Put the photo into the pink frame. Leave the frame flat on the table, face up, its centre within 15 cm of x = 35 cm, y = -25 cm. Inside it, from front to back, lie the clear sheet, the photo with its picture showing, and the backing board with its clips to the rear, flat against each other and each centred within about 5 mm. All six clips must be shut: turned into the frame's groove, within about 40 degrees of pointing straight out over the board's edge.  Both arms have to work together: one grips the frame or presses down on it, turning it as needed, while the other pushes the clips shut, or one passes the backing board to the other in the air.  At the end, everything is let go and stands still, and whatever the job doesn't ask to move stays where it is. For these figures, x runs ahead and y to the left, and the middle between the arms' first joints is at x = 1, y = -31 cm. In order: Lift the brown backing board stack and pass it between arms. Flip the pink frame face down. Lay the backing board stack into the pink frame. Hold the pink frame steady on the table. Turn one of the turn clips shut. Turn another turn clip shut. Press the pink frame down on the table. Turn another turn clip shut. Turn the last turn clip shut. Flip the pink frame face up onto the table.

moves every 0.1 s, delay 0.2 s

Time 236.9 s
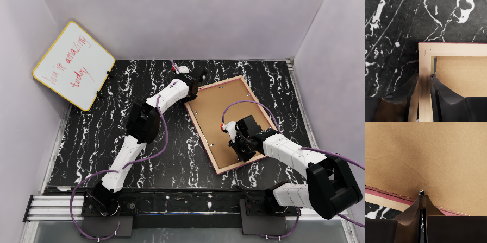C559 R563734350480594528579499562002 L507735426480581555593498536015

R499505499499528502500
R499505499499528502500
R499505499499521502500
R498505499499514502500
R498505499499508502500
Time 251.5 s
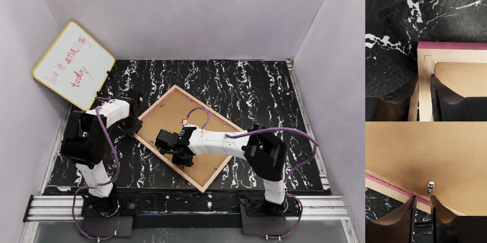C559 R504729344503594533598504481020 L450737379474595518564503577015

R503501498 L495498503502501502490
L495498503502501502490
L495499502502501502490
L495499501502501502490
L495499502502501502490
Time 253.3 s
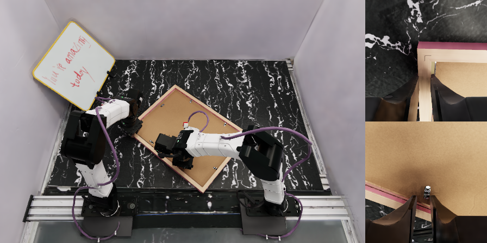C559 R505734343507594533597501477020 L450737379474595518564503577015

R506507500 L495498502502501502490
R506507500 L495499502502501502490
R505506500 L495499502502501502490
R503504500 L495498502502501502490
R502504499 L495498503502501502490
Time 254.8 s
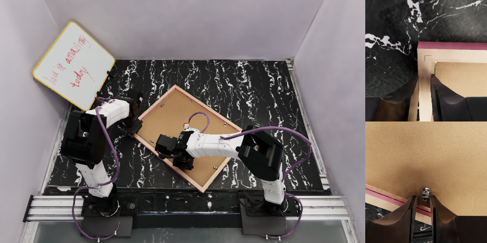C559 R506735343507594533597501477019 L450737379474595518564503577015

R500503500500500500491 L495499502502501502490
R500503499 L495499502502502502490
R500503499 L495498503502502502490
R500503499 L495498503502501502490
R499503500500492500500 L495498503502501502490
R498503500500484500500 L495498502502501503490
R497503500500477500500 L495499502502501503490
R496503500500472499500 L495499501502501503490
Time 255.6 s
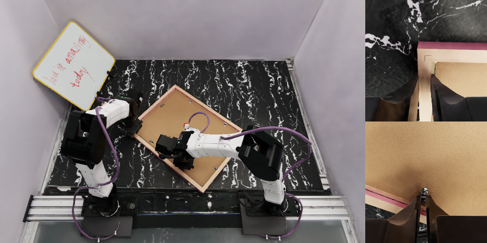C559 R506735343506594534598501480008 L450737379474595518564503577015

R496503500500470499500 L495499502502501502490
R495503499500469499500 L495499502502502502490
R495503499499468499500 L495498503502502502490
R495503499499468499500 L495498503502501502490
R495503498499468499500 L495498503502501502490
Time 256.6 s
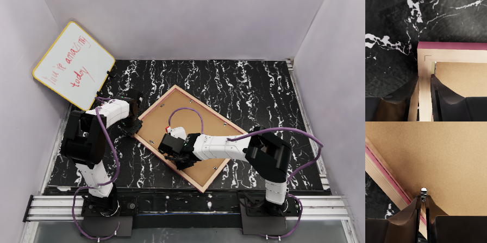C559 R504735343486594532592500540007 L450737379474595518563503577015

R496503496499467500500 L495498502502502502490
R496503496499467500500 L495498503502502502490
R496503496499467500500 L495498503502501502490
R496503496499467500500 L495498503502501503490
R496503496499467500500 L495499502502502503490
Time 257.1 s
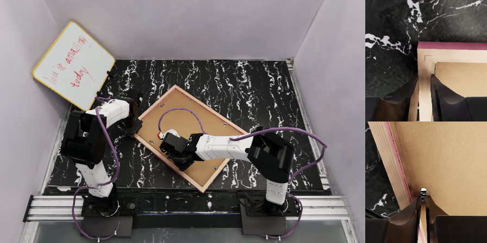C559 R503735342475594525570500571007 L450737379474595518563503577015

R497503495499467500500 L495499501502502503490
R497502495499467500500 L495499501502502502490
R497502495499467500500 L495498503502501502490
R497502495499467501500 L495498503502502502490
R498502495499467501500 L495498503502502502490
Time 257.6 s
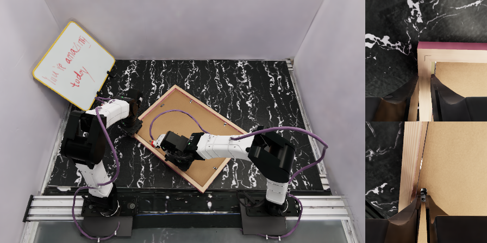C559 R503735341469594515542499591007 L450737379474595518563503577015

R498502495499467501500 L495499502502502502490
R498502495499467500500 L495498502502501503490
R499502495499467500500 L495498502502501503490
R499502495499466500500 L495498503502502503490
R499502495499466500500 L495499502502501502490
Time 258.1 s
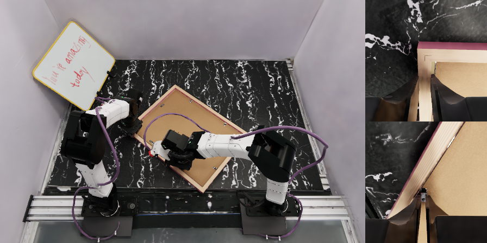C559 R503735340466594504510499599007 L450737379474595518563503577015

R499502495499466499500 L495499502502502502490
R500502495499467499500 L495499502502502502490
R500502495499467499500 L495498503502502502490
R500502495499467499500 L495498503502502502490
R501502495499466499500 L495498503502502503490
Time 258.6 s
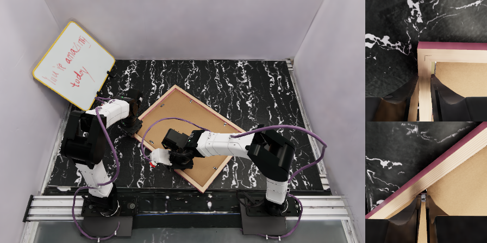C559 R503735339466594493476498597007 L450737379474595518563503577015

R501502495499466499500 L495498502502501503490
R501502495498466499500 L495499502502501503490
R502502495498466499500 L495499501502502502490
R502502495498467499500 L495499502502502502490
R502502495498467499500 L495498502502502502490
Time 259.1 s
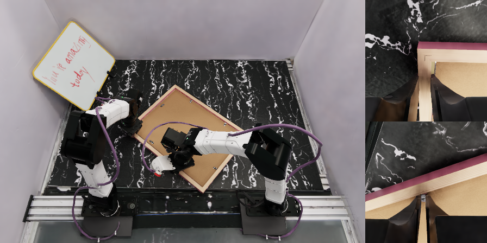C559 R504735338471594482444499583007 L450737379474595518563503577015

R502502496499467499500 L495498503502502502490
R502502496498475499500 L495498503502502503490
R501502497498483500500 L495498503502502503490
R500502498498490500500 L495499502502501503490
R500502498498493500500 L495499501502502502490
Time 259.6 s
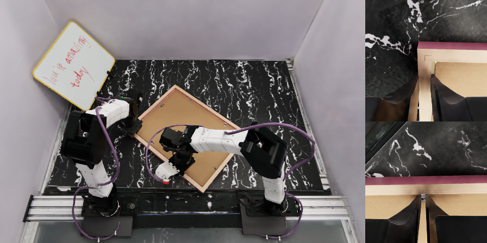C559 R504735337478594475422499563007 L450737379474595518563503577015

R500502498497495500518 L495499501502502502490
R499502498497496499518 L495498503502502502490
R500502498497497499515 L495498503502502502490
R504502495496497497500 L495498503502502503490
R504502495496498498500 L495498502502502503490
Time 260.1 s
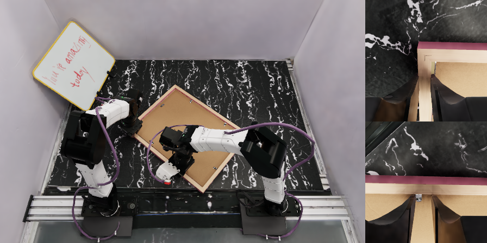C559 R503735338477594476420496560024 L450737379474595518563503577015

R504502495496498498500 L495498502502501503490
R504502495497499498500 L495499502502502502490
R504496495497499498500 L495499502502502502490
R505490496497500498500 L495499502502502502490
R505480496497500498500 L495498503502502503490
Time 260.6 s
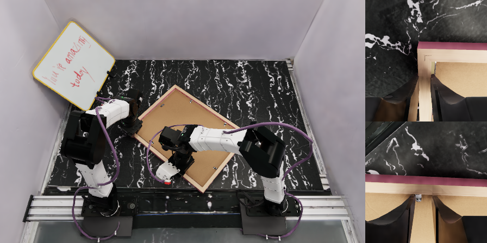C559 R503735338478594475419497558024 L450737379474595518563502577015

R504469497 L495498503502502503490
R498469500 L495498503502502503490
R492473502500500505500 L495499502502502502490
R491478502501500506500 L495499501502502502490
R490480502501500506500 L495499502502502502490
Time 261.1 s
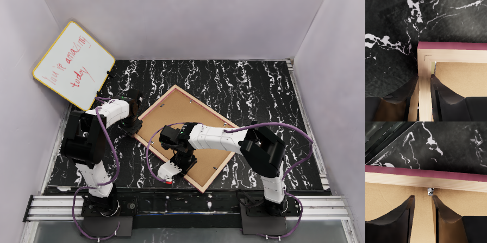C559 R507732337485595471419505558024 L450737379475595518563502577015

R488480502501500507500 L495498503502502502490
R487480503502500507500 L495498503502502503490
R487482503502500508500 L495498503502502503490
R490484502501500507500 L495498502502502503490
R493488500501500505500 L495499501502502502490
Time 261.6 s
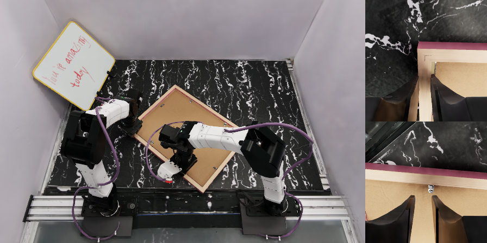C559 R506730337484595471419504558024 L450737379475595518563502577015

R495494501500500503500 L495499501502502502490
R497499501 L495498503502502502490
R499502500 L495498503502502503490
R500503500 L495498503502502503490
R500503500 L495498502502502503490
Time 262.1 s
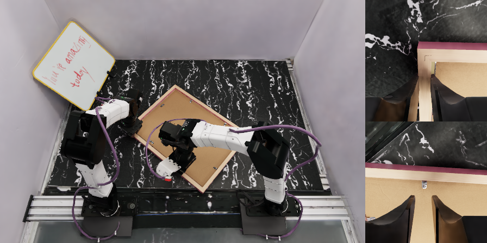C559 R504726337480594472419500558024 L450737379475595518563502577015

R500503500 L495499501502502502490
R501503500 L495499502502502502490
R501503500 L495498503502502502490
R501503500 L495498503502502503490
R501503500 L495498503502502503490
R501503500 L495499502502502503490
R501503500 L495499501502502502490
R501500505500503499495 L495499502502502502514
R502498510501506499495 L496498503502502502507
R503492525501514500491 L495489502502502503506
R505487537502522500495 L497480506503502502500
R509484551503531500491 L496472504503503503500
R513485557502537499494 L495464504503504503500
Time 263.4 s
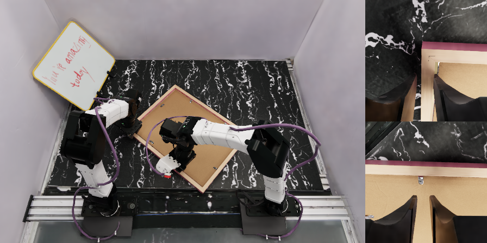C559 R505725343476594474424498565015 L449737378475595516562503579022

R519489560502540497493 L495465510506504504500
R522493561501541496500 L496466519510504503500
R526497560501542496491 L503466524513505503500
R528498560501543497495 L509465525515506502500
R531500559502543498500 L525465523517510502500
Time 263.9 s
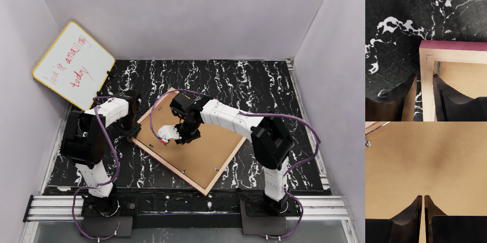C559 R511720365467594489461497592000 L449735371474597505561512578022

R531500561502543499500 L540466520518513501500
R533502561502543500500 L550470519520514499500
R534503560502543500500 L553474519521513498500
R538508558501543499500 L543478524522509497500
R540511556501543499500 L536481527522507495500
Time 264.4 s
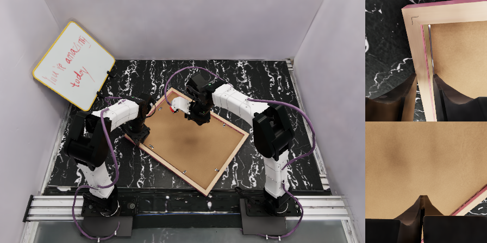C559 R522720384466594503506499600000 L459734366473596505569516571022

R539515550500540498500 L526481531521505494500
R538518544499537498500 L521481533520503493500
R528514534500529498500 L520480535520503493500
R519511525501522498500 L519479536520504493500
R509504516502514498500 L518478537520504493500
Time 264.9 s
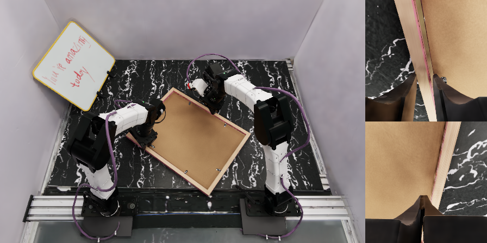C559 R539727403472595514554503584000 L465735363471596507572516568022

R503499512504508498500 L518478537520504493500
R500497510504505498500 L518479536519504493500
R500498509504504498500 L515480533518504494500
R500498508504503498500 L511485528514503496500
R501499508504503498500 L504492518508502499500
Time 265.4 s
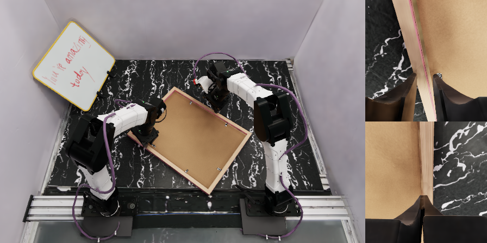C559 R541729405474595515561504579000 L467733366475596515573508568022

R501499507503502498500 L499498509503501502500
R500499505503502499500 L496502502
R500499503 L496503499
L497504498
L498504497
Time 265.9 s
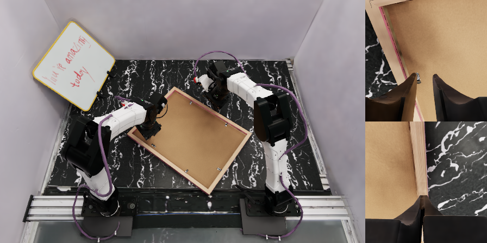C559 R542728407476595520564500577000 L470729373479594526575498566022

R500501498 L498504497
R500501497 L498504497
R500501497 L499503497
R501501497 L499502497
R501501497 L499501498
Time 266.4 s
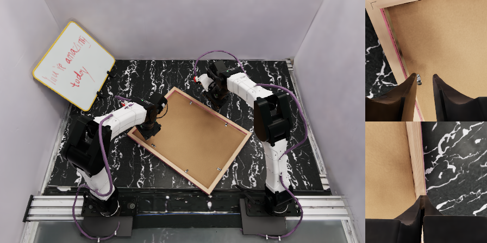C559 R542728408476595520564500577000 L470730373478594526575499566022

R501501498 L499500498
R501501497
R501501498
R500500498
hold
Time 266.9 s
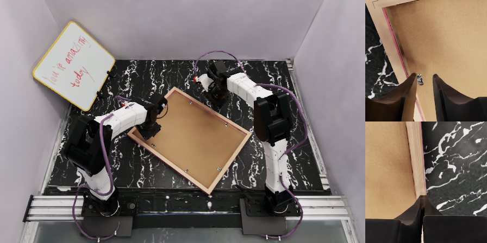C559 R542729407476595520564500577000 L469730372478594525575500566022

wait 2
R497501500500498500500
R494504499500496500500
R492506499500495500500
R492506499500495500500
R492509499500495500500
R493512499500495500500
R494512499499496500500
R495515498499496500500
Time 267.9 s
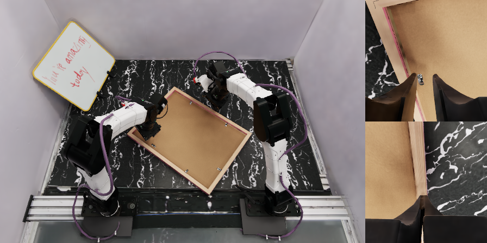C559 R541729408476595520563500578000 L469730372478594525575500566022

R495516498499497500500
R495516498499497500500
R495514498498497500500
R494511499499497500500
R495511498498497500500
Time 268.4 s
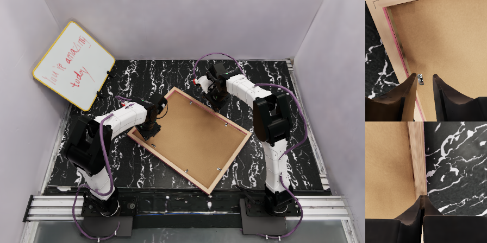C559 R541731407475595521563499578000 L469730372478594525575500566022

R495510498498497500500
R495510498498497500500
R495509498499497500500
R495504499
R495504499
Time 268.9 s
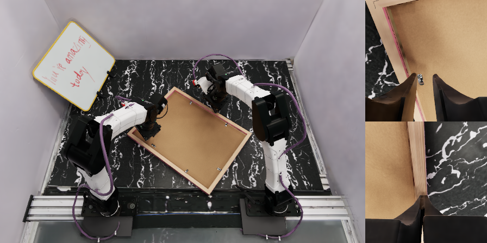C559 R541732407476595520563500578000 L469730372478594525575500566022

R495504499
R495504499
R495504499
R495504499
R495504499
R495504499
R495504499
R495504499
R496504499 L504502494
R496504499 L508504489500499499500
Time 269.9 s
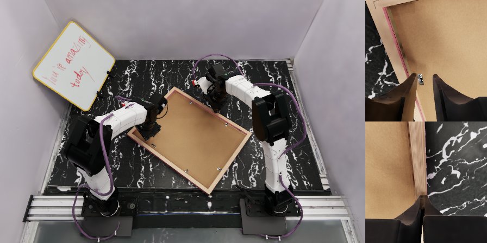C559 R541732407476595520562500579000 L469730372478594525575500566022

R496504499 L510504486
R496504499 L508508487
R496504499 L503511490499499499500
R496504499 L500509493
R496504499 L501510496
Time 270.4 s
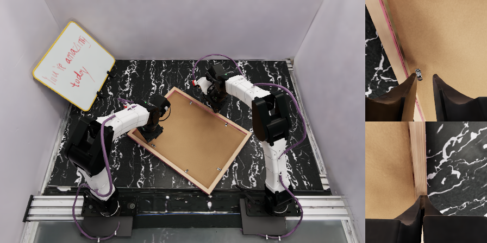C559 R541732407476595520561499579000 L472731370478594524574501567022

R496504499 L501511497
R496504499 L501511497
R496504499 L501513496
R496504499 L501514496
R497504499 L500514496
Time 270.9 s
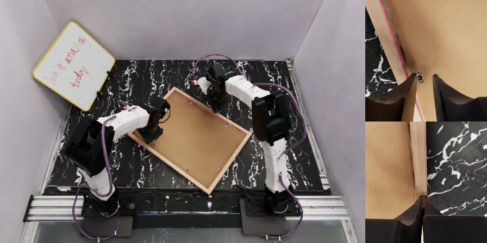C559 R541732407476595520561499579000 L472733369478594525574499567022

R497504499 L500513496
R498504499 L500511496
R498504499 L500510496
R498504498 L500509495
R499504498 L499509495
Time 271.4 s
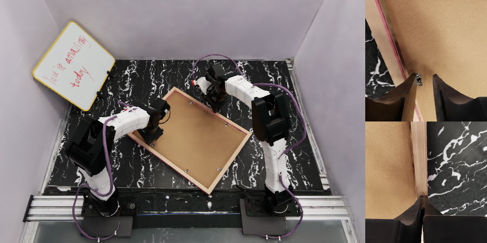C559 R541732408475595520561499579000 L472734370479594526574498567022

R499504498 L499508495
R499504498 L500505497
R499504498 L501503498
R500504498 L501503498
R500504498 L501503498
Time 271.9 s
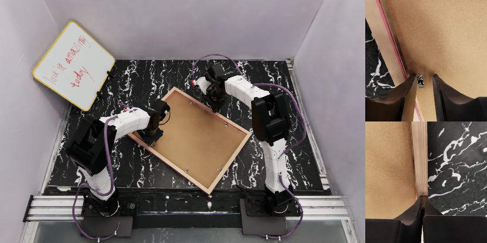C559 R540732408475595520561499579000 L472735369478595524574499567022

R500504498 L501503498
R500504498 L501503498
R500504498 L501502498
R500504498 L500503498
R500504498 L501503498
R500504498 L501502498
R500504498 L501502498
R500504498 L500502498499501500484
R500504498 L501502498499501500484
R500504498 L502502500500501499490
R500504498 L505502503
R500504498 L505502503
R500504498 L505502503
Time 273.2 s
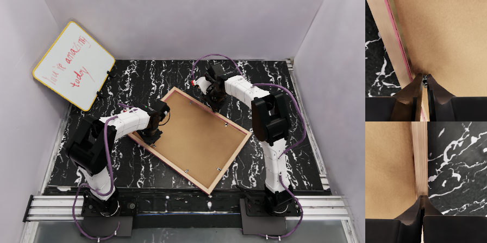C559 R540732408475595520561499579000 L470736368476594523574502567007

R500504498 L505502502501509498500
R500504498 L505502502501517498500
R500504498 L505502502501525498500
R500504498 L504502501501529498500
R500504498 L504502501501531498500
R500504498 L503502500500532499500
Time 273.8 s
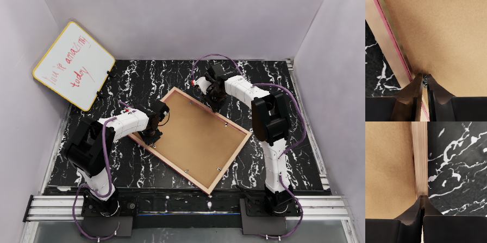C559 R540732408475595520561499579000 L471736368481594528583501555007

R500504498 L502502499499533499500
R500504498 L502502499499534500500
R500504498 L502502499499534500500
R500504498 L502502498498534500500
R500504498 L502502498498534500500
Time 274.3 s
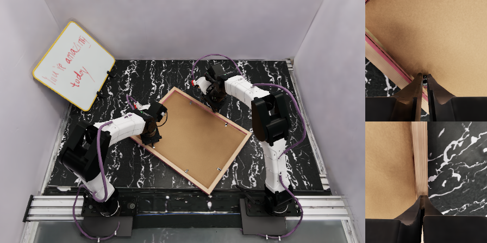C559 R540732408475595520561499579000 L471735368492594534597500523007

R500504498 L501502497498534500500
R500504498 L501502497499534500500
R500504498 L500502497499534500500
R500504498 L500502497499533501500
R500504498 L499502496499533501500
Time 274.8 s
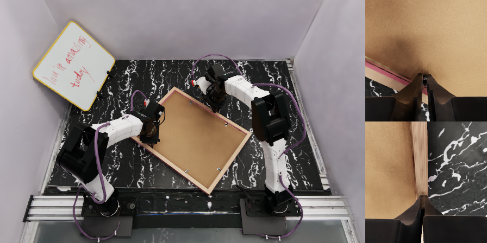C559 R540732408475595520561499579000 L472735369505594534599500486007

R500504498 L499501496499533501500
R500504498 L498501496500534501500
R500504498 L497501496500534501500
R500504498 L497501497500534501500
R500503498 L496501497500525501500
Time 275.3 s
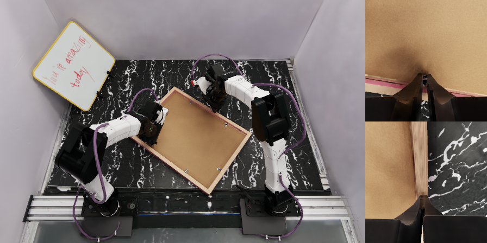C559 R540732408475595520561499579000 L473735368517594530588499452007

R500504498 L495501497500517502500
R500504498 L495501498499510502500
R500504498 L494501498499506502500
R500504498 L494501498499504502519
R500504498 L494501498499503502519
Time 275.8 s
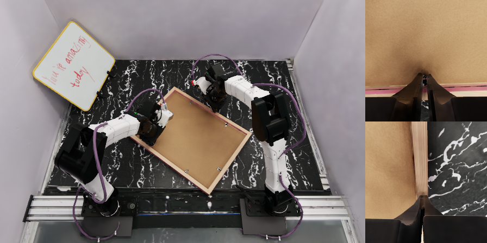C559 R540732408475595520561499579000 L474735368523594526577499436007

R500504498 L494501499499503502515
R500504498 L489502502501501504500
R500504498 L489502502501501504500
R500504498 L489502502501501504500
R500504498 L489502502501501504500
R500504498 L489496503501501504500
R500504498 L490490503501501504500
R500504498 L490479503501501504500
R500504498 L490469503501501504500
R500504498 L491470505502501504500
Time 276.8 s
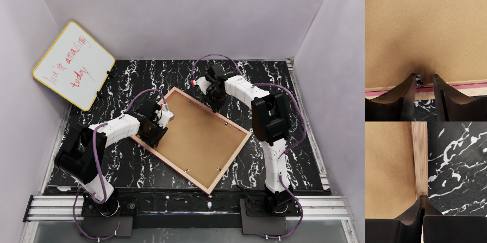C559 R540732408475595520561499579000 L475735367525594524576496435023

R500504498 L496471509504502501500
R500504498 L497477509505502500500
R500504498 L497480508505502500500
R500504498 L498480510505501499500
R500504498 L499480510506501499500
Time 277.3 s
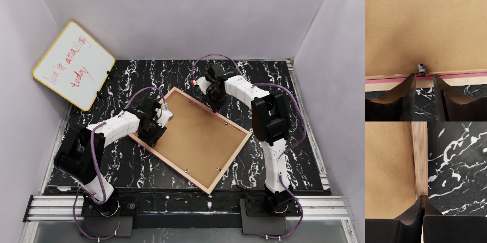C559 R540732408475595520561499579000 L473733365521596520576497435023

R500504498 L500481510506501499500
R500504498 L500487507504501499500
R500504498 L500495503
R500504498
R500504498 L500503499
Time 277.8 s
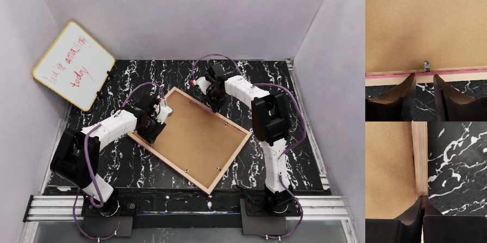C559 R540732408475595520561499579000 L473727368522594526575500434023

R500504498 L500503499
R500504498 L500503500
R500504498 L500503500
R500504498 L500503500
R500504498 L501503500
R500504498 L501503499
R500504498 L501503500
R500504498
R500504498
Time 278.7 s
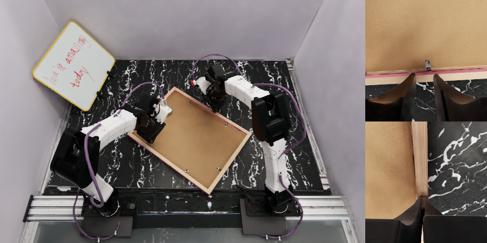C559 R540732408475595520561499579000 L472727368522594525575500434023

R500504498
R500504498
R500504498
R500504498 L503496506
R500503498 L504493511
R500504498 L509485529502498499500
R500504498 L512479542502496499500
R500504498 L514479558502494499500
